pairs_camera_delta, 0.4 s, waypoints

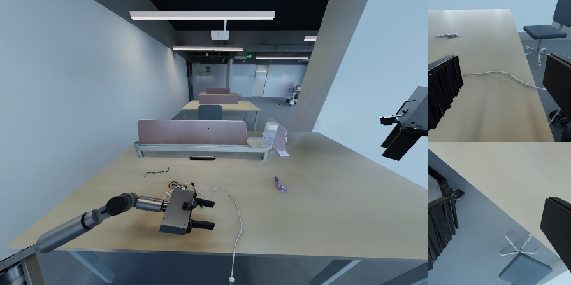R 511 19 344, 0 88 47, 76 -30 57, 72. L -14 275 458, 96 24 13, 0 46 -89, 72. Base. Head 0 28. Camera 572, 1 -88 -47

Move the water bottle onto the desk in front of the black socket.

R: grip=-1 | L: position x=+0 y=+0 z=+0 rotation rx=-0.1 ry=+0.0 rz=+0.1 grip=-1 | base forward=+19 left=+7 turn_left=+0.0 | head pan=+0.0 tilt=-0.1
